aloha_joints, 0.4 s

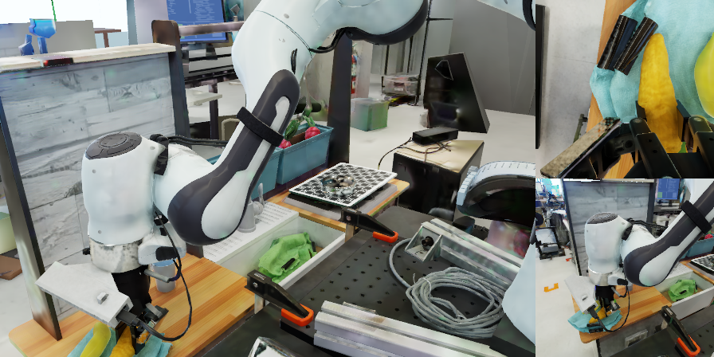R joints -21 73 43 -103 -90 139 153, 527 250 41, 9 1 -100, 96 25 9, 26. Camera -7 520 554, 61 -69 -38, -75 -66 0
[-0.373, 1.280, 0.755, -1.805, -1.562, 2.435, 2.669, 0.31]

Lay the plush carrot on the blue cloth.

[-0.369, 1.298, 0.738, -1.790, -1.598, 2.474, 2.672, 0.00]
